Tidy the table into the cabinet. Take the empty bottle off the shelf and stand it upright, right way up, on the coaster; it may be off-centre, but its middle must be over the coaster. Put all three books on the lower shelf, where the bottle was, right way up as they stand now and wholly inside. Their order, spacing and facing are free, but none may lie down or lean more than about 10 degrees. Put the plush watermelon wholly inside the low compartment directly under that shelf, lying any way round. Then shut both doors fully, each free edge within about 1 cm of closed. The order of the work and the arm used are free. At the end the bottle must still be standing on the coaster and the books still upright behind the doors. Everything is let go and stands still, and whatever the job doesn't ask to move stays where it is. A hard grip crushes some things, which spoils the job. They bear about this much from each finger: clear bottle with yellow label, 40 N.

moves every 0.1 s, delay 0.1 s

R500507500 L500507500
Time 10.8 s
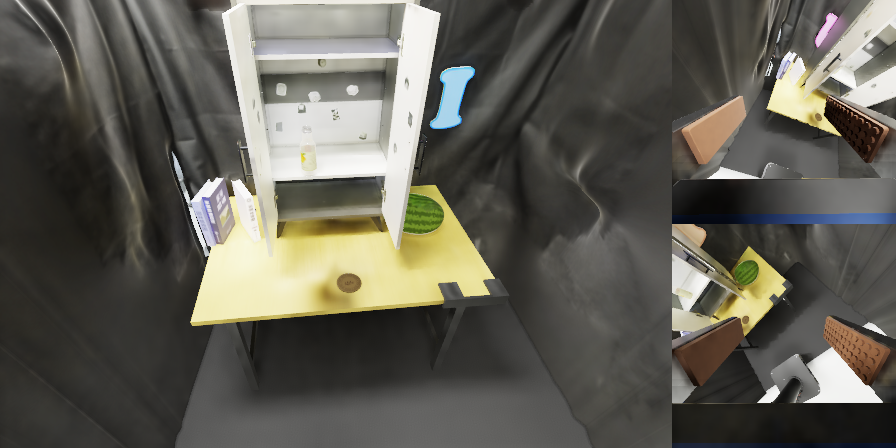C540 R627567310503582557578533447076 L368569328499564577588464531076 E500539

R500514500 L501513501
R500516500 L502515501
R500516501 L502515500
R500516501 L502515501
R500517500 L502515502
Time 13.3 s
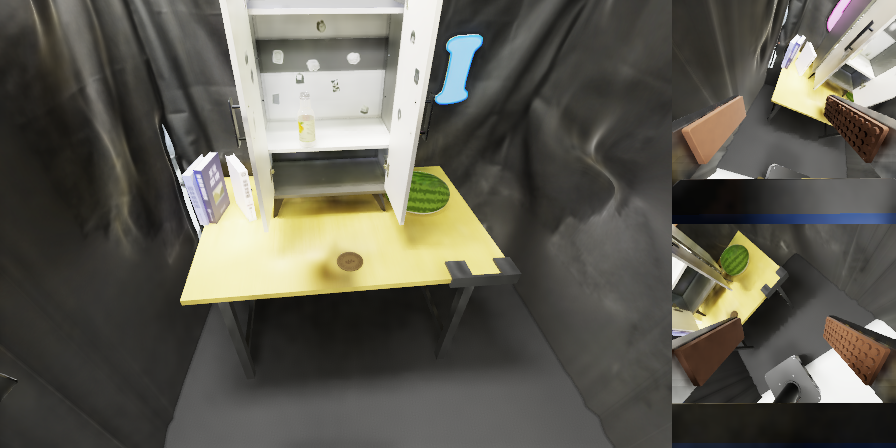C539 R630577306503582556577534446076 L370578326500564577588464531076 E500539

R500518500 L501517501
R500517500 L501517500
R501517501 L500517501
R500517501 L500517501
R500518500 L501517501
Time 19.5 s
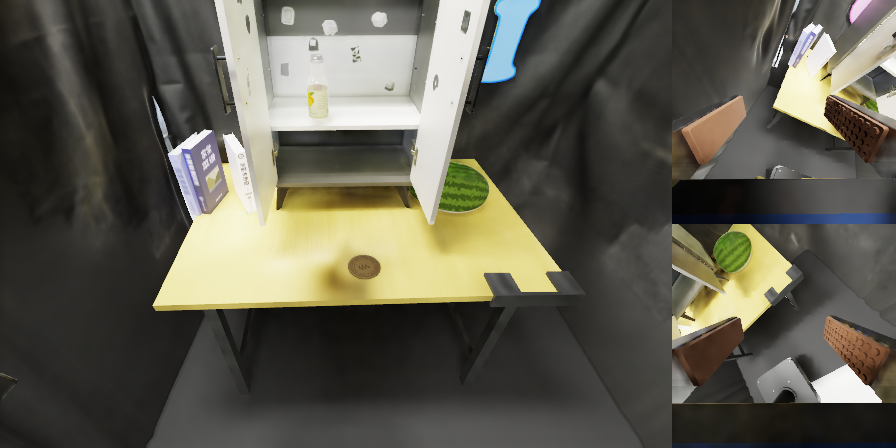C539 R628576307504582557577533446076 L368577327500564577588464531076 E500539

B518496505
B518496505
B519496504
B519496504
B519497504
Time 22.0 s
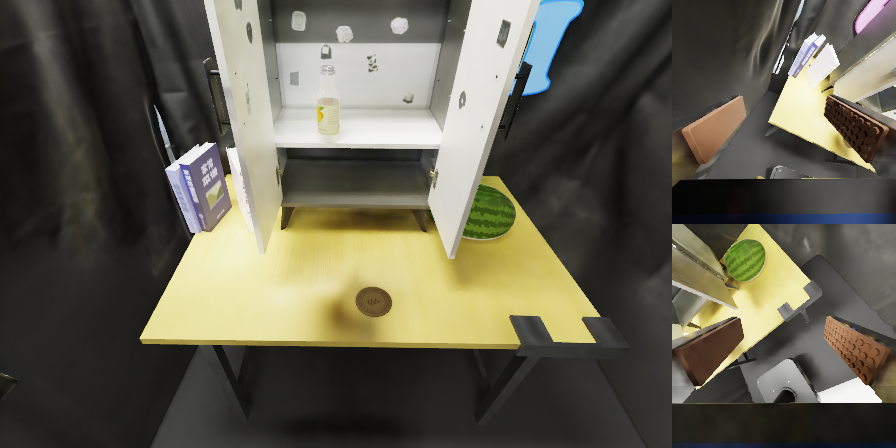C539 R630574312504582557578533447076 L370576331499564577588464531076 E500539

B519497504
B519497504
B519497504
B519497504
B519497505
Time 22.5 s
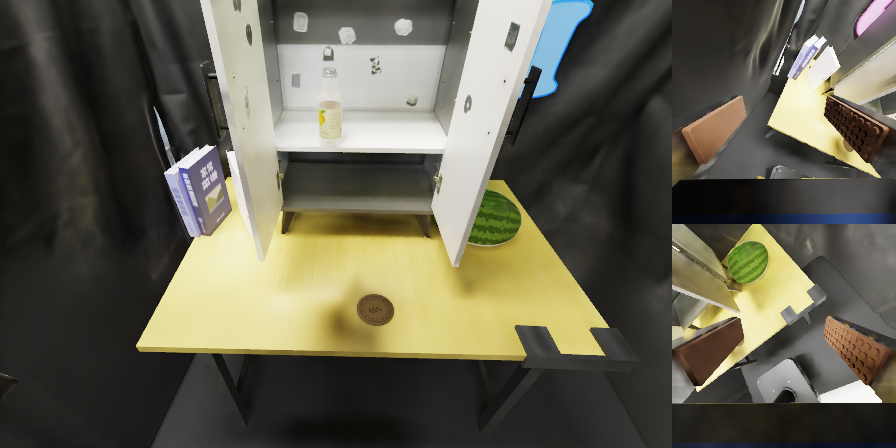C539 R628575310503582557578533447076 L368576327499564577588464532076 E500539

B518497505
B518497505
B518497504
B519497504
B519497504
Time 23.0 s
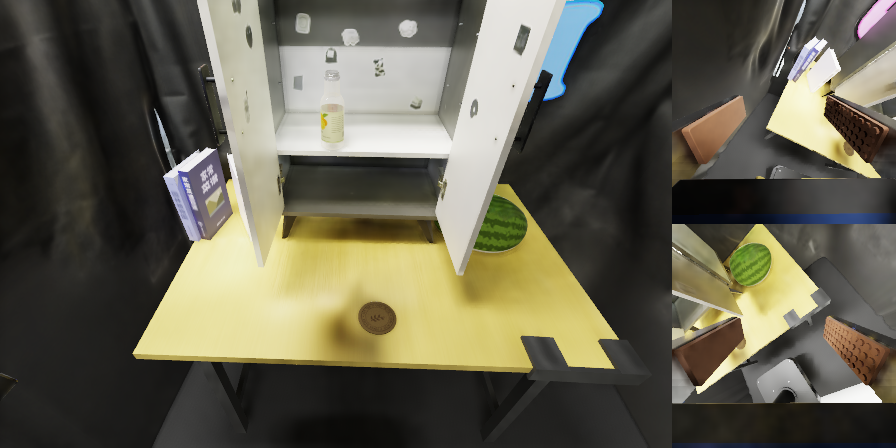C539 R627574307504582557577533446076 L368576327499564577588464531076 E500539

B519497504
B519498504
B519498504
B519498505
B519498505
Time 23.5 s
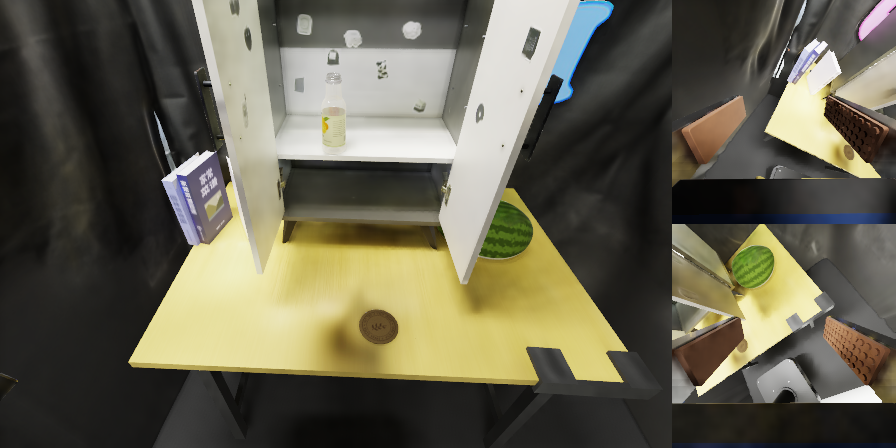C539 R628575309504582557578533446076 L368577329499564577588464531076 E500539

B519498505
B519498504
B519498504
B519499504
B519499504
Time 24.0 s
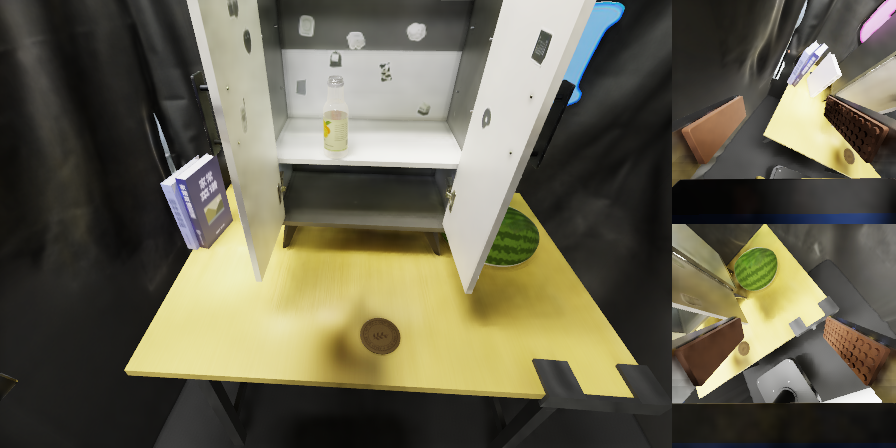C539 R627575309504582557577533445076 L367577332500564577588464530076 E500539

B519499504
B519499504
B519499505
B519499505
B519499505
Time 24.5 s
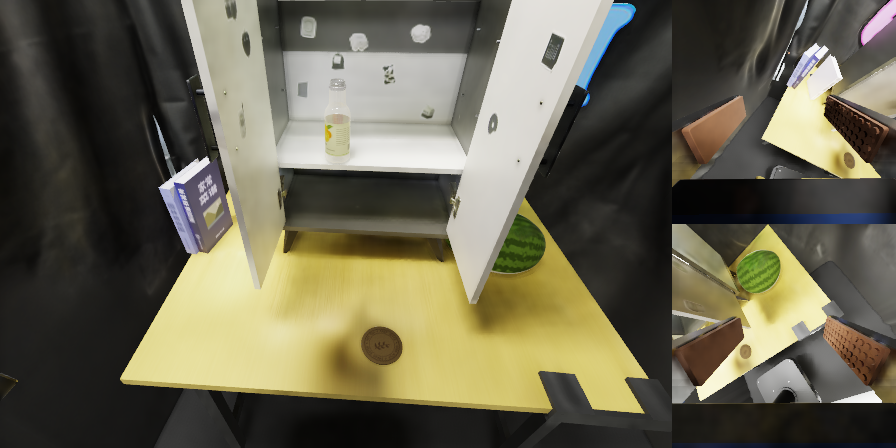C540 R624577308504582557577533446076 L364578331500564577588464530076 E500539

B519499504
B519499504
B519499504
B519499504
B519499504
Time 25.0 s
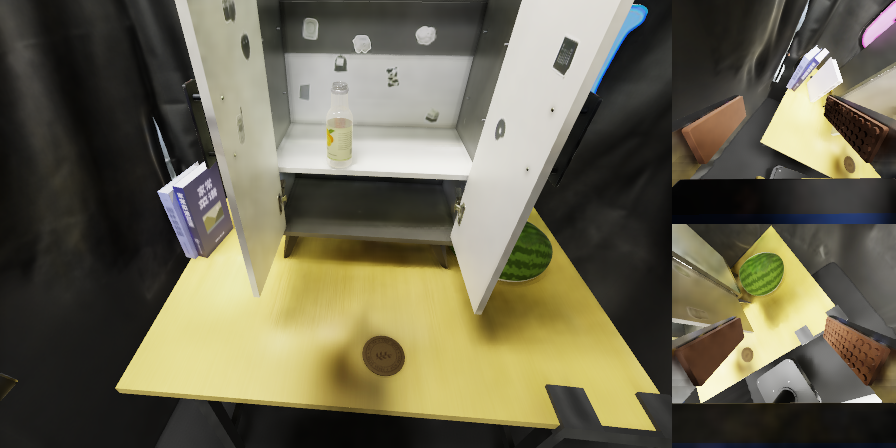C540 R628575310504582557578533447076 L368576328499564577588464532076 E500539

B520499505
B520499505
B520499504
B519500504
B519500504
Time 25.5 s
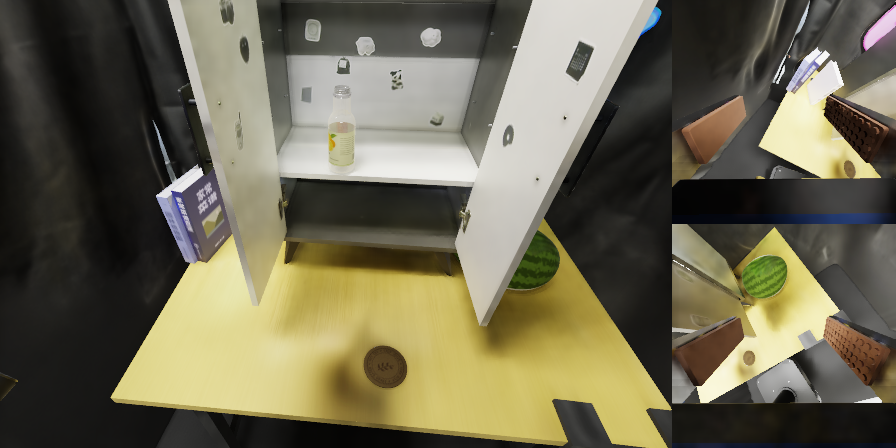C539 R631576311504582557578533447076 L371577330499564577588464531076 E500539

B519500504
B519499504
B519499505
B519499505
B519499504
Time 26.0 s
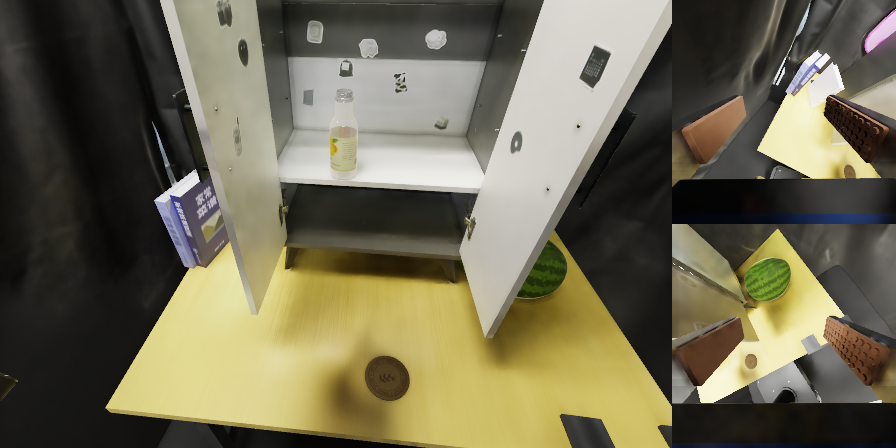C540 R627575307504582557577533446076 L367577328500564577588464531076 E500539

B519499504
B519499504
B519499504
B519499505
B520499504
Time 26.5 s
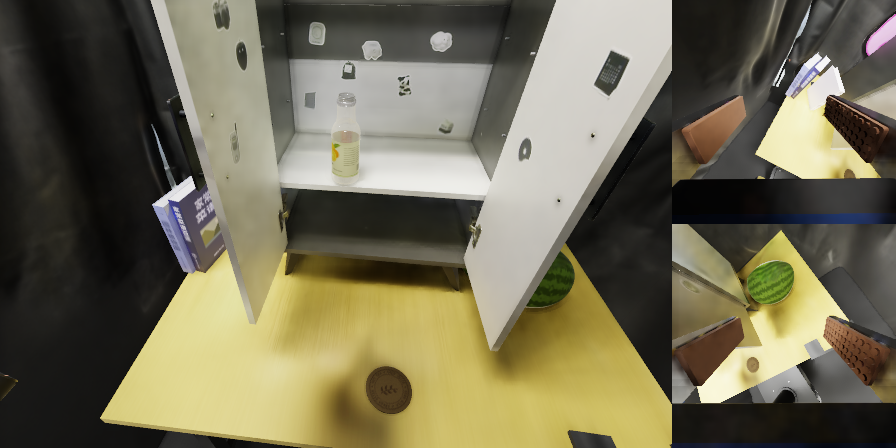C540 R629575308504582557578533446076 L369577327499564577588464531076 E500539

B520499504
B520499504
B519499504
B519499505
B519499505
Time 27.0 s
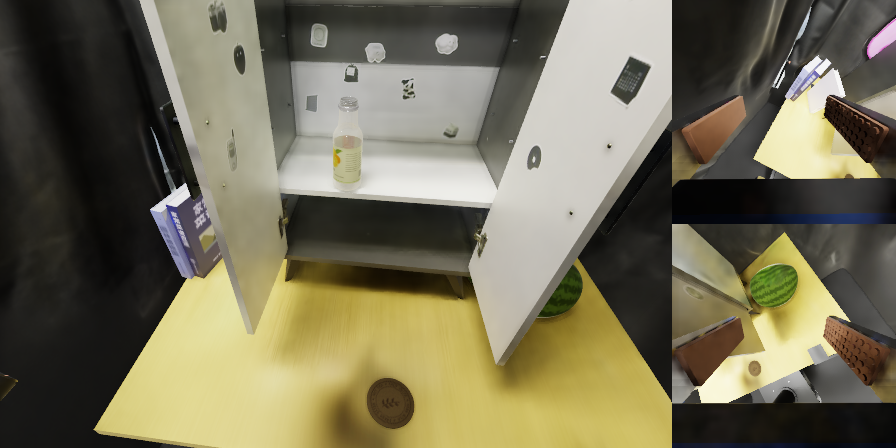C540 R629575310503582557578533447076 L369576327498564577588464532076 E500539

B519499504
B519499504
B519499504
B519499504
B519499505
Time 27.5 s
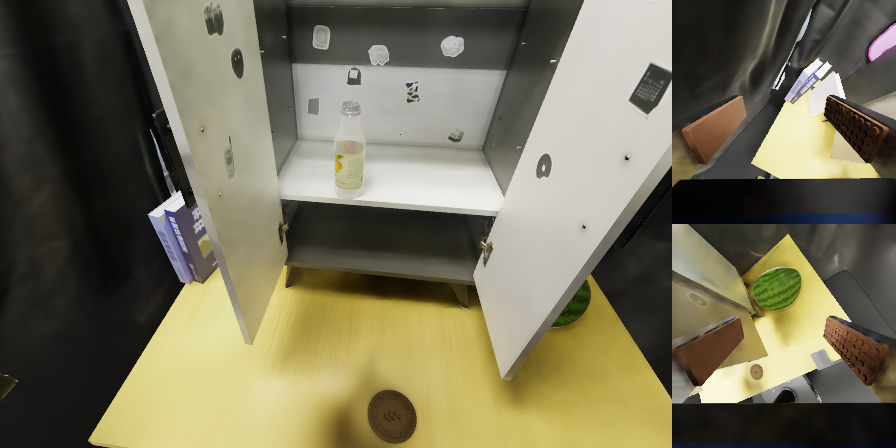C539 R630574308504582557577533446076 L371575330500564577588464531076 E500539

B519499504
B519500504
B514500503
B510501502
B505501501
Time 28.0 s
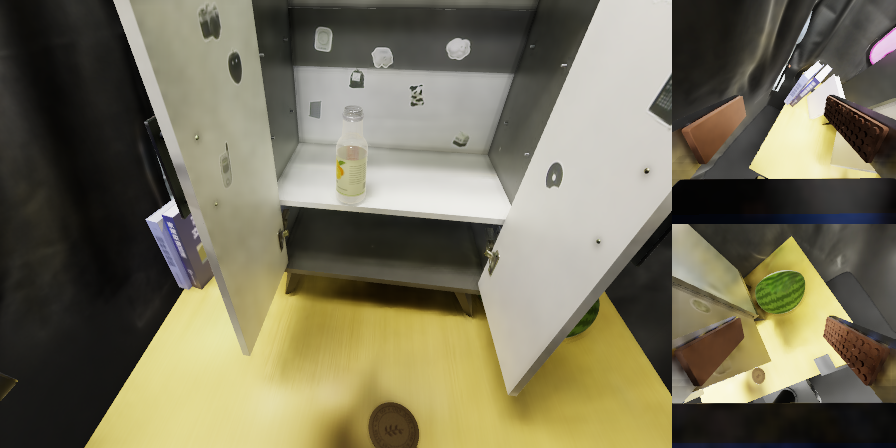C540 R632575307504582557577533446076 L373577328500564577588464531076 E500539

hold
hold
hold
R500502503499507505500
R500504507497515510500
R503508511495522513500
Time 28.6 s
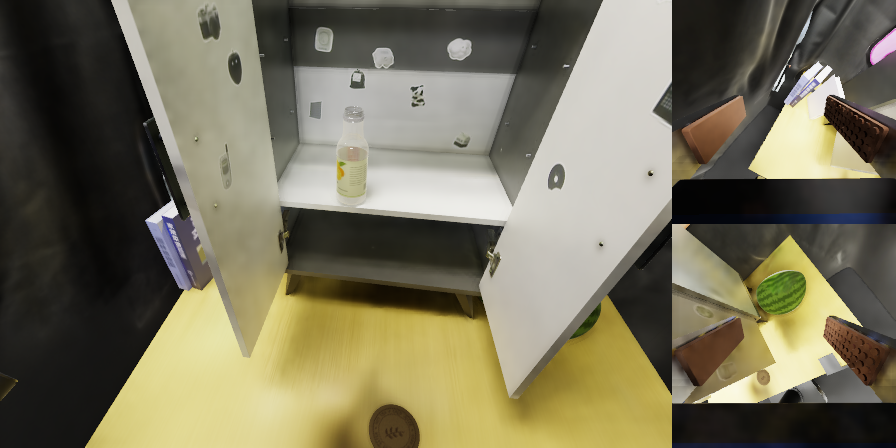C540 R627576308503583556571537440076 L368577327499564577588464531076 E500539

R505510514495526515500
R505512515494528516500
R504513516494528516500
R505514516495528514500
R506515517495528514500
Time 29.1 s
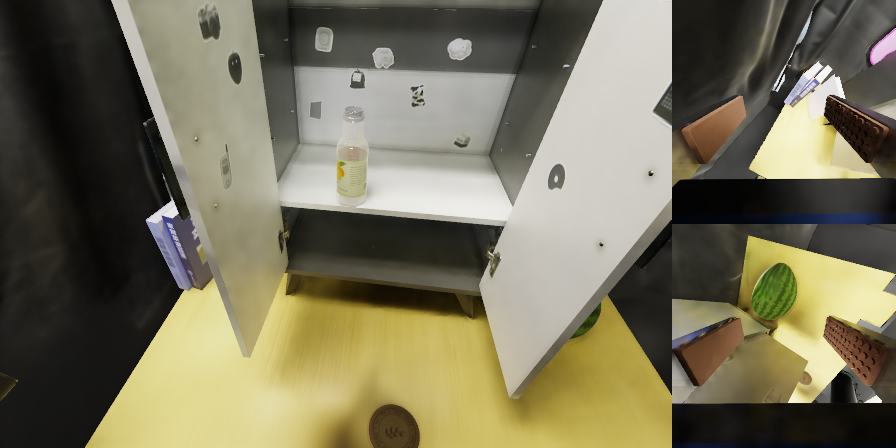C540 R628581317503588547519546413076 L368577327499564577588464531076 E500539

R506516519495528514500
R506516519495529513500
R505518519495529512493
R505518521495529513493
R506519521495529512490
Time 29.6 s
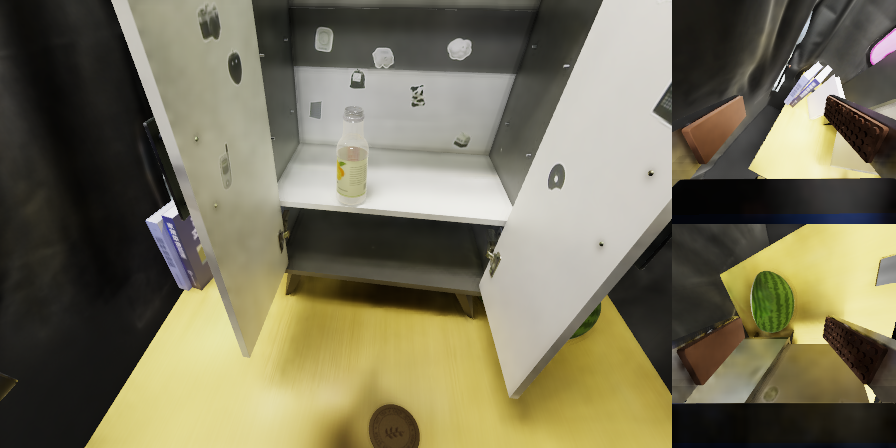C540 R631588329503592539458536417072 L368577327499564577588464531076 E500539

R506519521495529512495
R505520521495529512493
R505520522495529511495
R505520523495529510493
R505520522495529510500
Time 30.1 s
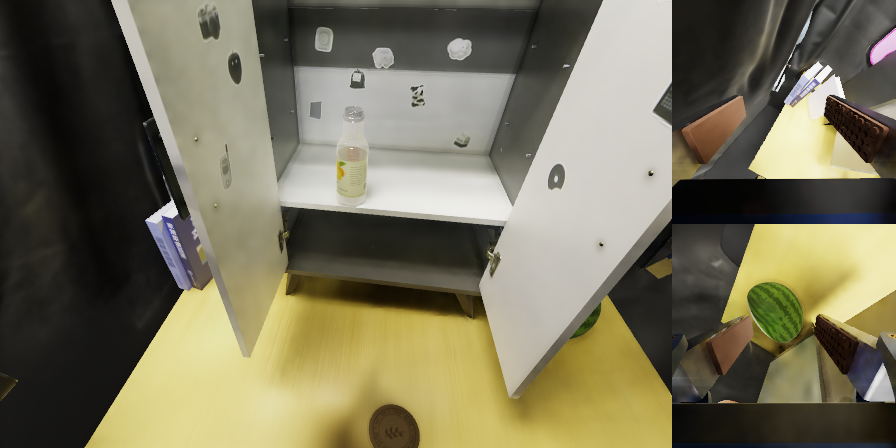C540 R633598341500595530413515454061 L368577327499564577588464531076 E500539

R505520522495530510494
R505521523495530510495
R504522524495530510493
R504522524495530510495
R505521523495530509500
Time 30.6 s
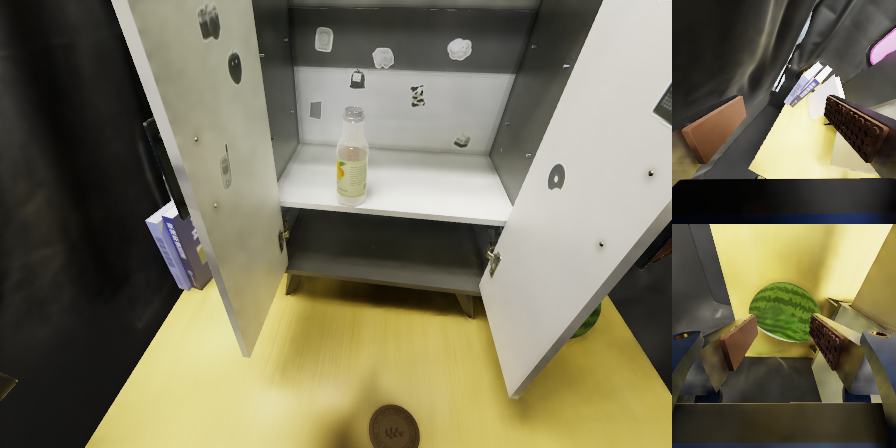C540 R636608355497597523401494511052 L368577327499564577588464531076 E500539

R504522523494530509500
R503521523494529509500
R503522524494530509500
R503522523494530508500
R503522522494530508500
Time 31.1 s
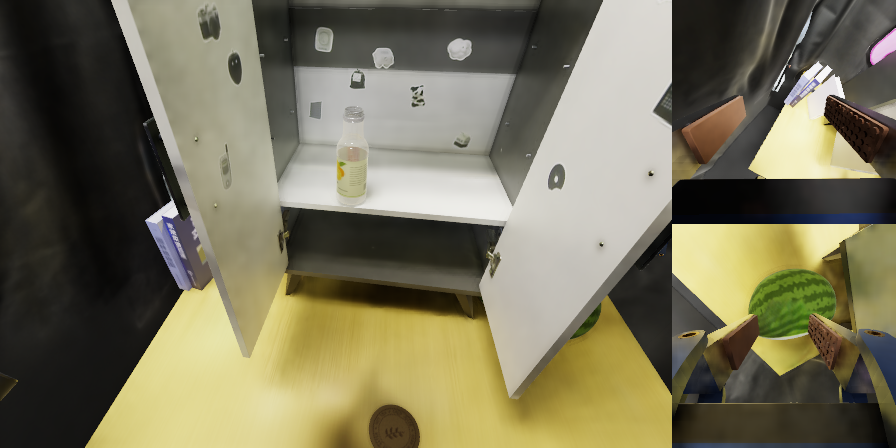C539 R639619368491598517426482565051 L368577327499564577588464531076 E500539

R503522523494531508500
R503522524494531508500
R502522524494530508500
R502522523493530507500
R502522523493530507500
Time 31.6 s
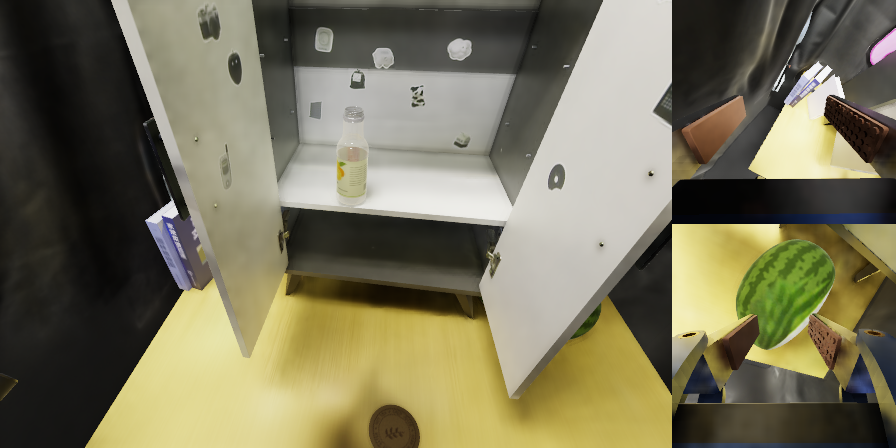C539 R641629381485598513479484597051 L368577327499564577588464531076 E500539

R503521523494530507500
R502522522494531507500
R502521521493530507500
R501517516495523506500
R500513511497516504500
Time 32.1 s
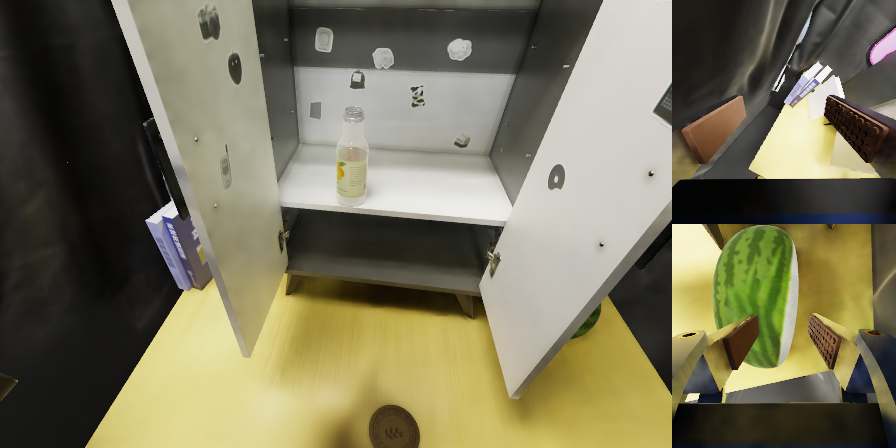C539 R642640393478597512537496593051 L368577327499564577588464531076 E500539

R499507505498508502500
R499502501
hold
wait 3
R495515502500496500500
R491530503499493500500
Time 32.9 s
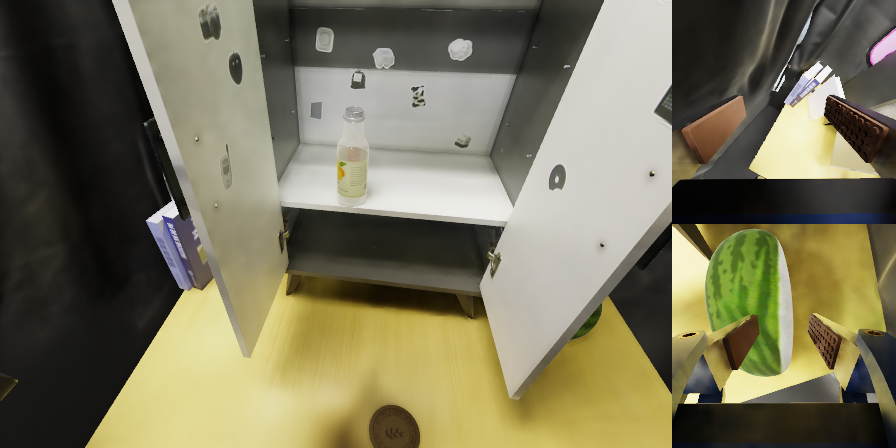C539 R642643395477597512546499589051 L368577327500564577588464531076 E500539

R489537502499496500500
R489538503
R492531502
R493524501
R496513500500499500460
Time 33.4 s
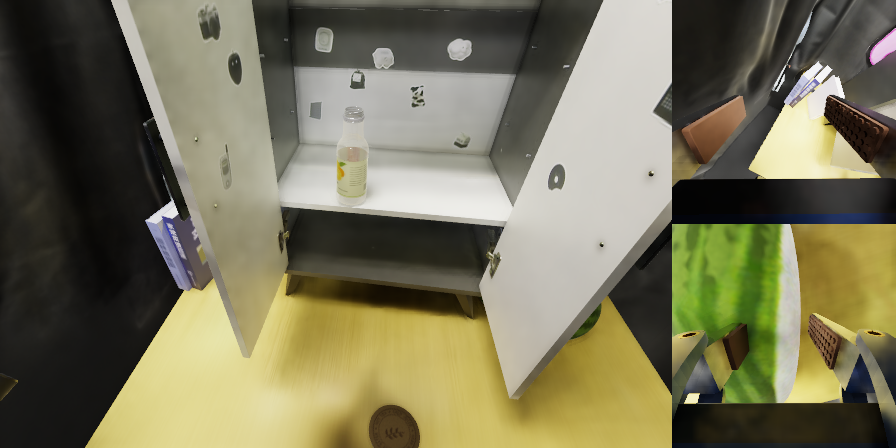C539 R638659397477597511541500591051 L368577327500564577588464531076 E500539

R498504499500499500460
R500500500500500500460
R501501500500500499477
R499500499500500500484
R500500499500499500484
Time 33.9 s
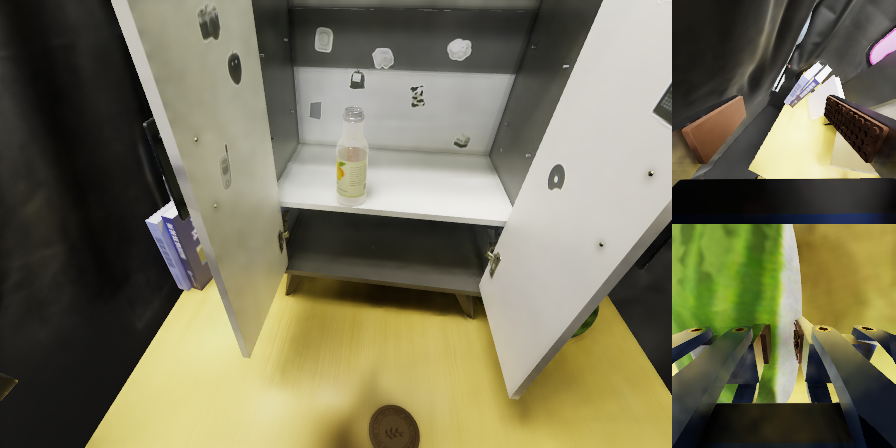C539 R637660397477597512542499591017 L368577327500564577588464531076 E500539

R500501499500499500484
R502493497
R503485495
R505482495
R505481495
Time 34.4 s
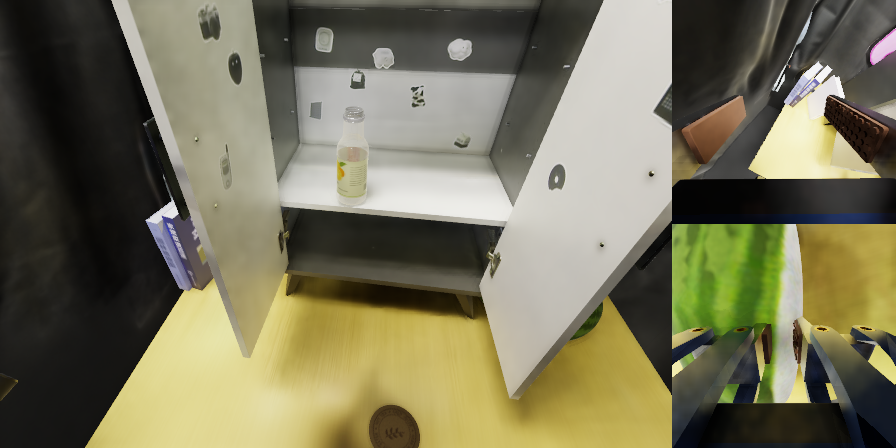C539 R638657395476597511541500591015 L368577327500564577588464531076 E500539

R505482495
R504484496
R503491498
R501498500
hold
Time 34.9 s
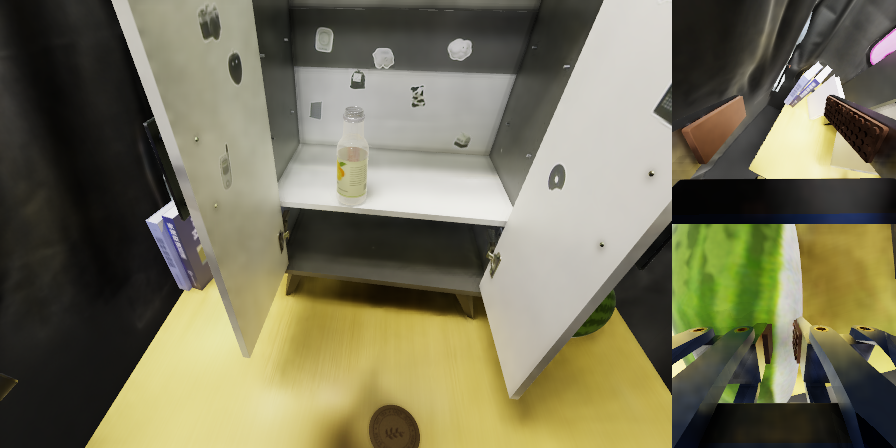C539 R640650393476597511541500591015 L368577327500564577588464531076 E500539

hold
B496503497
B491504494
B487506492
B484507491
B483508490
B483508489
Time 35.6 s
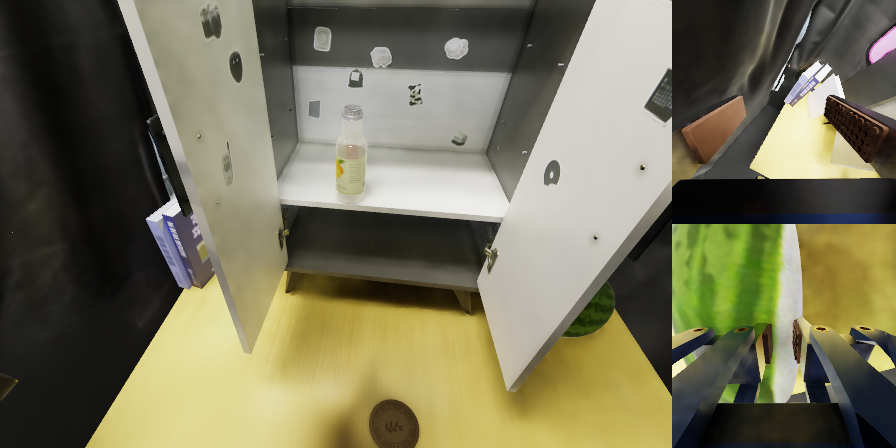C540 R641649390476597511541500591015 L368577327500564577588464530076 E500539

B482508489
B482508489
B482508489
B483508489
B483508489
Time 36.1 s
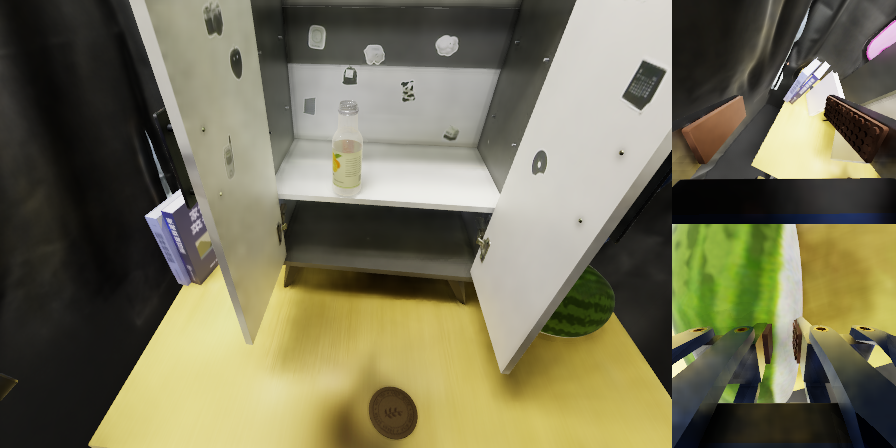C539 R641649393476597511540500592015 L370577326499564577588464531076 E500539

B483508489
B483508489
B482508489
B482508489
B482508489
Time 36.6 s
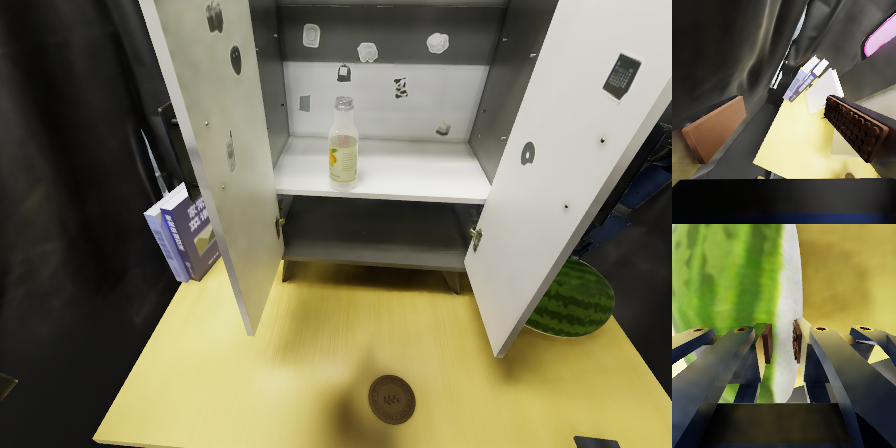C540 R638651393476597511540500592015 L367578326499564577588464531076 E500539

B482508489
B483507489
B483507489
B483507489
B483508489
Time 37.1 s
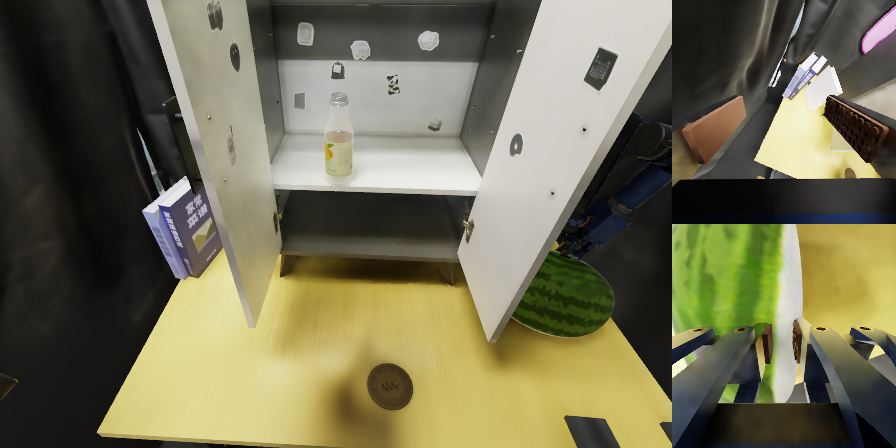C539 R639650393476597511541500591015 L368577328500564577588464531076 E500539

B483508489
B482508489
B482508489
B482508489
B482508489
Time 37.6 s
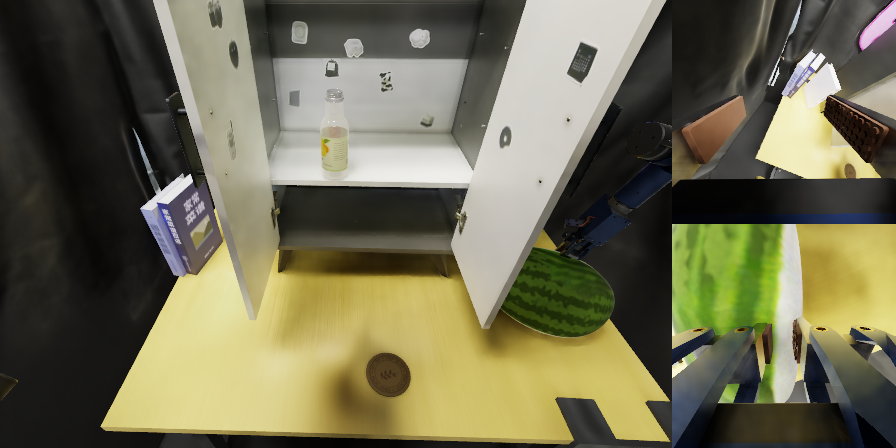C539 R641651396476597511541500591015 L369578332500564577588464531076 E500539

B487506492
B492504495
hold
hold
hold
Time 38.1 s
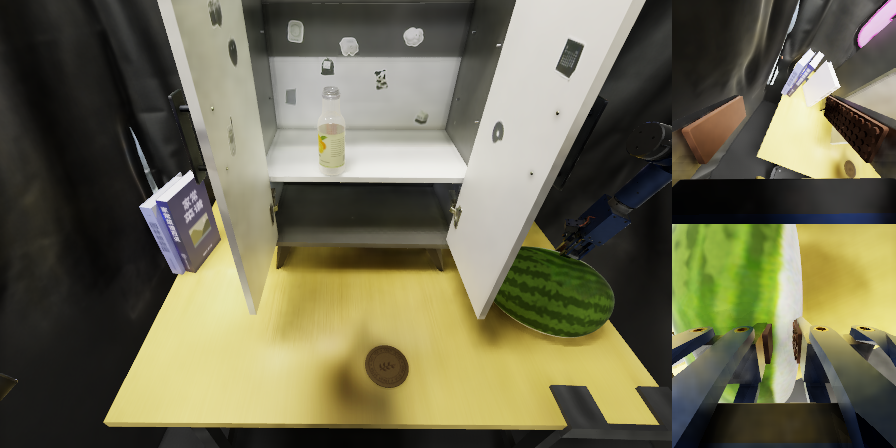C539 R640648395476597511540500592015 L368576328499564577588464531076 E500539

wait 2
R495499485494500501490 L501497499500497498500
R489498470488500502490 L502494498500495496500
R484496461485499503490 L504494497498493493500
R482496456484497503490 L507493497497491490500
R482496455486495502490 L508495499496490489500
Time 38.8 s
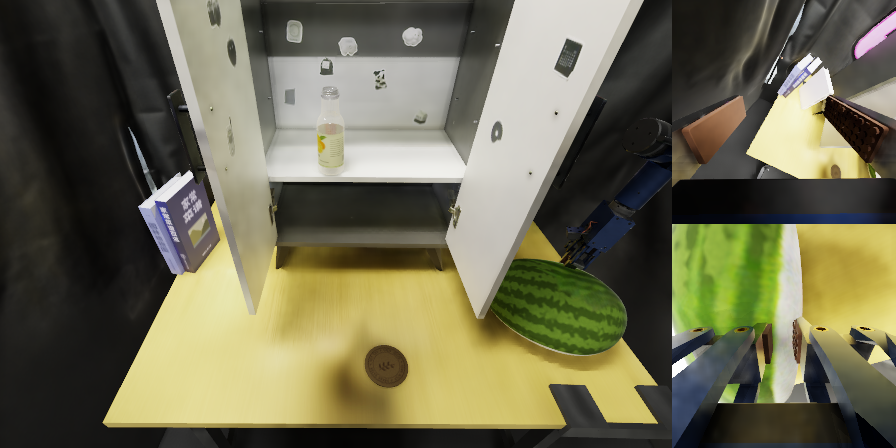C539 R635647381473596492538518591015 L370573328499565576580455539076 E500539

R482495455487494502490 L508495503497488487500
R483495454489492502490 L510499505496486484500
R484495455491490502490 L511500508497485481500
R484495454493487501490 L512504512496484479500
R484495455495486501490 L513505515496482476500
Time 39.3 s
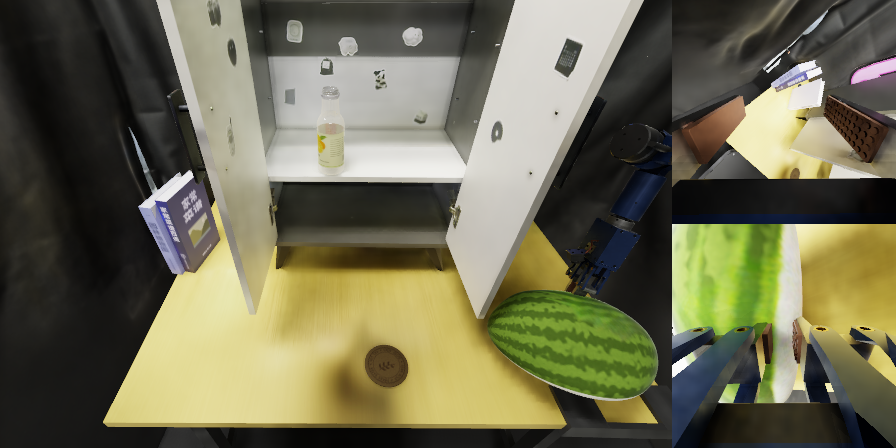C539 R625645356473591468524539589015 L376571331501568573548435559076 E500539

R484494454497485501490 L512509516496482475500
R484495453498484501490 L513510518496482474500
R483495454500482501490 L512513518496482474500
R483494455501481501490 L512514518496482474500
R481494455501479501490 L511514518496482473500
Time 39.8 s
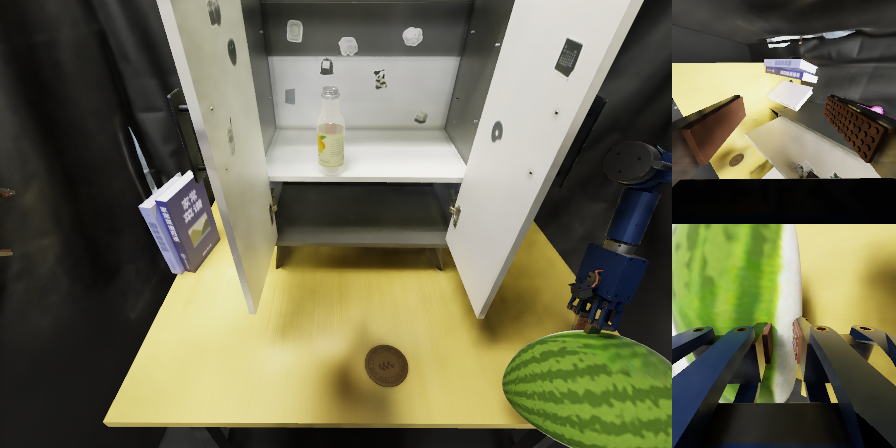C539 R615642331484589457494543590015 L384574342511569572490429569076 E500539

R480495456502477500490 L511514518496483474500
R477495459503475500490 L511516518495482474500
R474495460503474500490 L511516518495482473500
R472495467502473500490 L512516518495483473500
R471495472502473500490 L511517518495483474500
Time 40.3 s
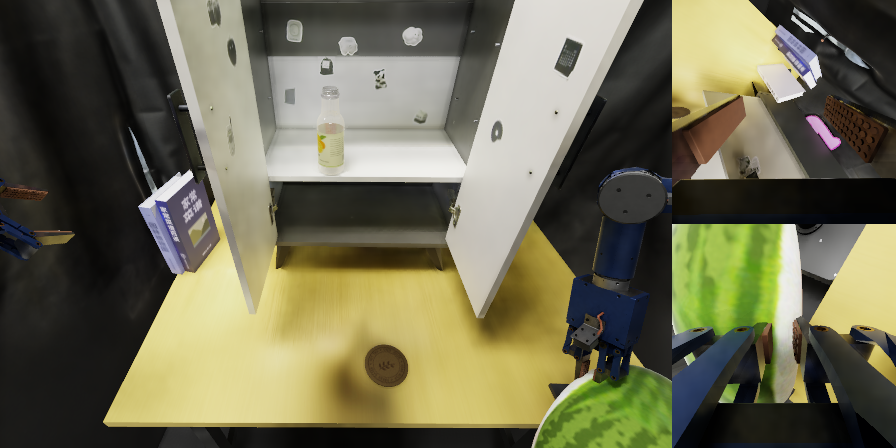C539 R603639309503591458455539580015 L392579353522564574434454560076 E500539

R470495479501473499490 L511517518495483474500
R467495485500472499490 L512518518494483473500
R464496490499472499490 L512518517495484473500
R463496494499472498490 L513518518495484473500
R461496498499472499490 L511521517494483472500
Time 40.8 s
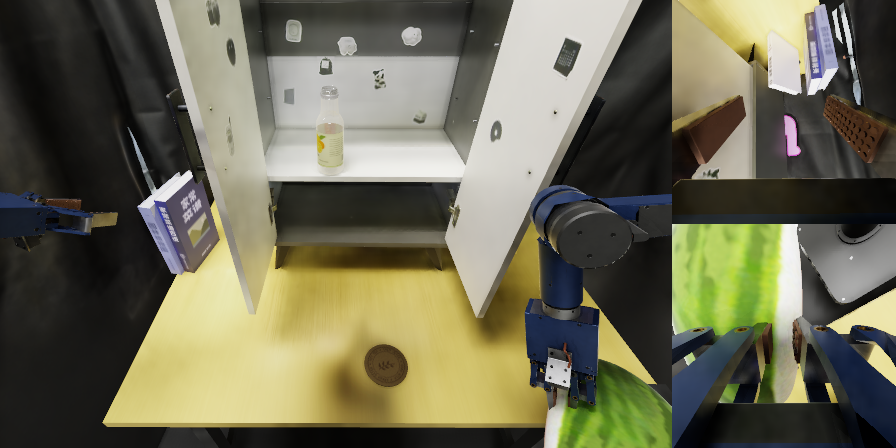C539 R586636300525591465422540548015 L399586364529556578406501534076 E500539

R460496501498472499490 L513519518496485473500
R460496503499472499490 L512520517496485472500
R459496505499472499490 L512520516495486472500
R459496506499473499490 L512521514495487471500
R459496509500473500490 L512520515496487470500
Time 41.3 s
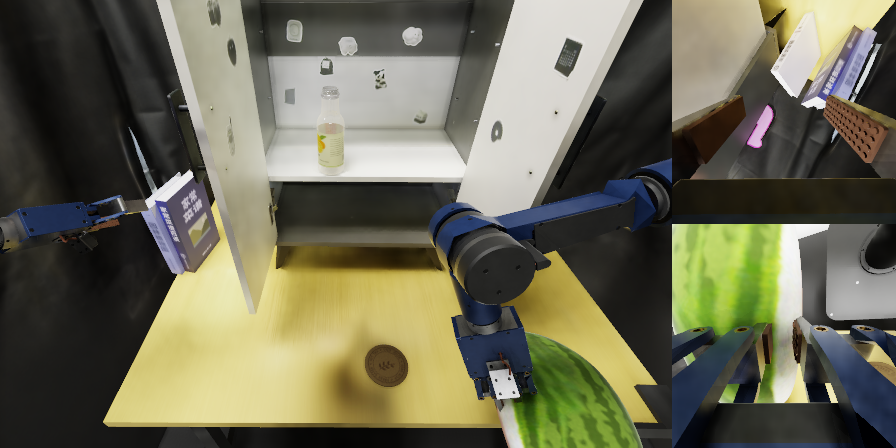C539 R565634302540589480409542502015 L405593374533544584416554505076 E500539

R460496511500473501490 L512520515496489471500
R461496513500473501490 L511520514495489470500
R464496517501473501490 L511519514495489470500
R465496520501473501490 L512519514495489470500
R468497525501473501490 L512519514496489470500
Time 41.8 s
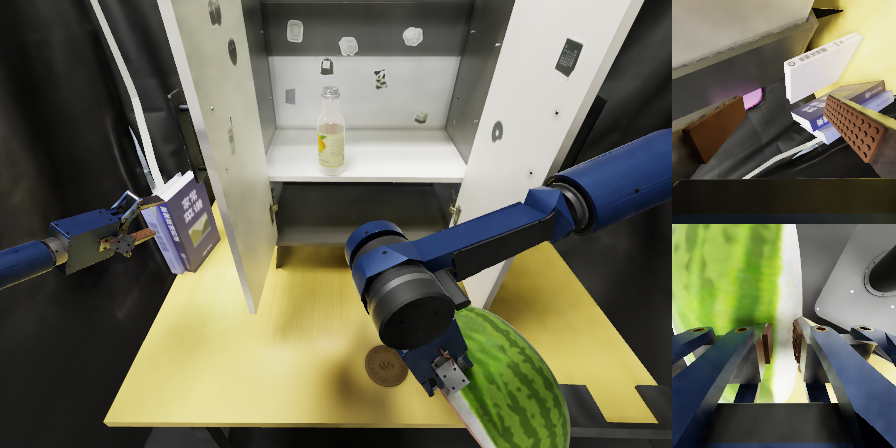C539 R545631310543590503419540456015 L410601383534531589460590484076 E500539

R471497529501473501490 L513518514496489470500
R475497535502474501490 L514519514495489470500
R478497539502474500490 L514518514495489469500
R483498544503475499490 L514517514496490469500
R486498547503476498490 L515517514497490469500
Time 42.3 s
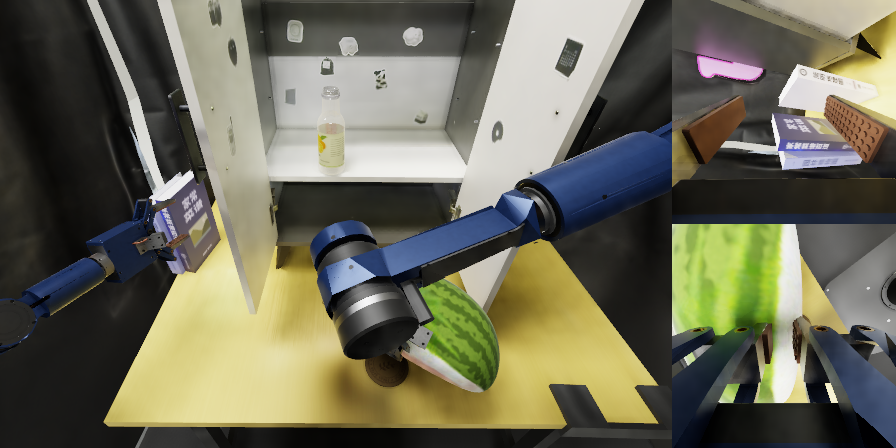C539 R531629329535590526452541423015 L415609392528519594521594475076 E500539

R491499548504479498490 L515518514497490469500
R495499549505481498490 L516518514497491469500
R499499549506483497490 L516517514498491469500
R501500549508486497490 L516516513499491469500
R502500550509488498490 L516516513499492469500
